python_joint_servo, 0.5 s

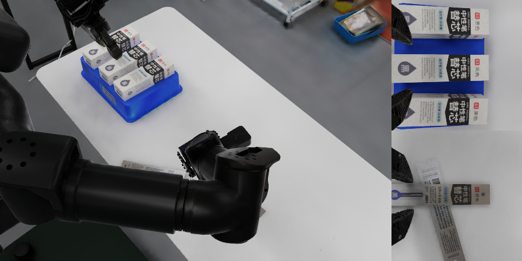R joints -93 -52 130 -111 -145 0 -51, 396 -239 14, 20 -6 -98, -25 -97 1, 42. L joints -59 62 -58 -104 142 54 75, 444 261 162, 25 -1 -97, -4 -100 0, 69. Camera -43 -610 1064, 42 43 -80, 72 -69 1
right.servo_j([-1.628, -0.903, 2.277, -1.934, -2.534, -0.004, -0.887])
right.gripper.move(0.042)
left.servo_j([-1.031, 1.080, -1.011, -1.814, 2.487, 0.937, 1.317])
left.gripper.move(0.069)

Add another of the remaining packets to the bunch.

right.servo_j([-1.642, -0.917, 2.266, -1.960, -2.545, -0.005, -0.914])
right.gripper.move(0.028)
